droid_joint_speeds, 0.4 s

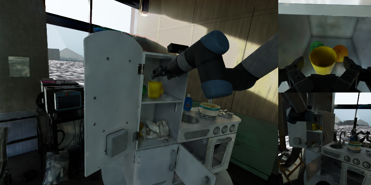R joints -189 -82 130 -200 -91 0, 597 40 721, 87 -15 -47, -17 -99 1, 85. Camera 143 510 780, 78 -59 -21, -59 -80 8

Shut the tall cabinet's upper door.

[0.40, -0.61, -0.20, 0.91, -0.36, 0.04, 0.00]
